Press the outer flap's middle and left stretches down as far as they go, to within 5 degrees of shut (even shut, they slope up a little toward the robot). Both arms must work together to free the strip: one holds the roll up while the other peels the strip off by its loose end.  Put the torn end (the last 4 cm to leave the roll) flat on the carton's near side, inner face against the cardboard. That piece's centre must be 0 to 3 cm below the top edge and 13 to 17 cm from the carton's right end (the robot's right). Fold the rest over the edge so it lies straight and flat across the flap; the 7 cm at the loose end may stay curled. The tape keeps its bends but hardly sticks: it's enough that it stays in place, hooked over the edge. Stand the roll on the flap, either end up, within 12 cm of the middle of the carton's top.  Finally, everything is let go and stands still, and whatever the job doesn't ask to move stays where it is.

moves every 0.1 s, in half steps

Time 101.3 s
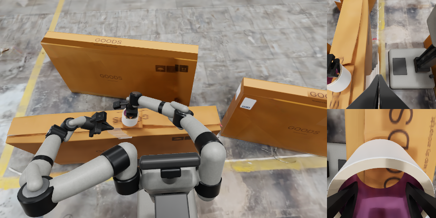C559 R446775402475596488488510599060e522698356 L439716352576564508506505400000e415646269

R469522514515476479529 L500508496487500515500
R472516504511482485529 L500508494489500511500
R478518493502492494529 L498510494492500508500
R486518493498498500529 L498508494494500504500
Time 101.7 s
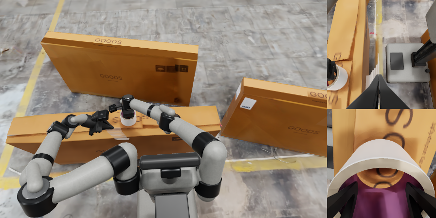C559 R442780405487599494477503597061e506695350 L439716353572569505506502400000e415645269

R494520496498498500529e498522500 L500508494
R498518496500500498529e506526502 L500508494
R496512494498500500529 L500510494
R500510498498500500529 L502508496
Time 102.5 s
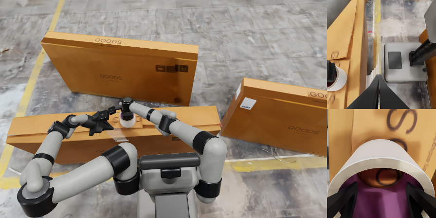C559 R440784404487599494476503597061e507701350 L439717352571570504506500400000e415645269

R504510498498502500529
R502506496498502500529 Le496508494
R500506496498500500529 Le496508494
R504508496498500500529
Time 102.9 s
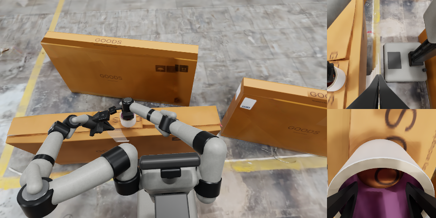C559 R441784404488599494476503597061e507702350 L439717351571570503505500400000e415646268

R502506494498502500529 L494500502
R502506496498502500529 L494500502
R500504496498500500529
R502506496498500500529
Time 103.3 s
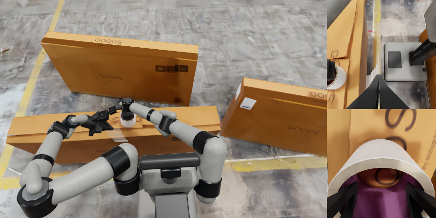C559 R441784404488599494477503597061e507702350 L438717352571570504506500400000e415646268

R502504498498500500529
R502504496498500500529
R502504498498500500529
R500502496498500500529
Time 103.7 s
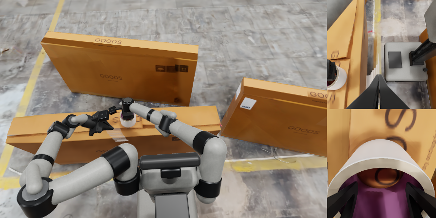C559 R441784404488599494477503597061e507702350 L438717352571570504506500400000e415646268

R500504496498500500529
R502504498498500500529
R502504498500500500529
R502504498500500500529
R500502496498500500529
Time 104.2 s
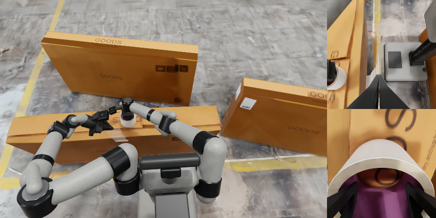C559 R441784404488599494477503597061e507702350 L438717352571570504506500400000e414646268

R498502496498500500529
R502502498498500500529
R502502498498500500529
R500502496498500500529
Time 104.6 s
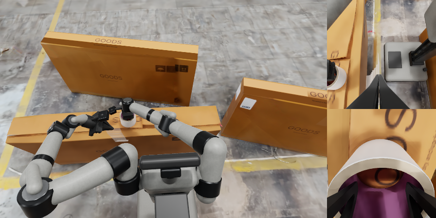C559 R441784404488599494477503597061e506702350 L438717352571570504506500400000e414646268

R500502496498500500493
R500502496498500500493
R500502496498500500494
hold
